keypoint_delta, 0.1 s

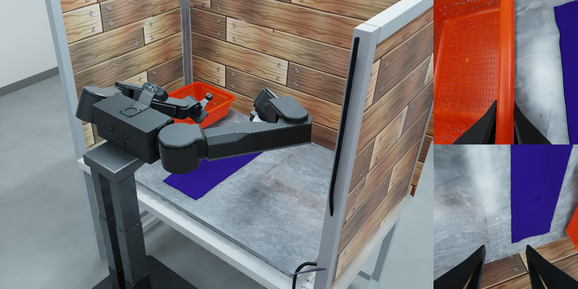R 177 982 1531, -11 95 30, -69 -29 66, 49. L -77 1104 1826, 19 79 58, 73 28 -62, 15. Camera 1208, 0 56 83, 100 0 0

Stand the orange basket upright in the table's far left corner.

R500500500502501497496499503 L501509499488497507511505488
